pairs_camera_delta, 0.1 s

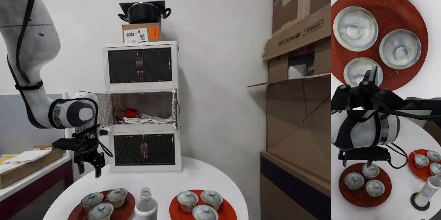R -314 274 593, 3 100 7, -94 0 35, 87. Camera 459, -4 -100 -6

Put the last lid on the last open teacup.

done
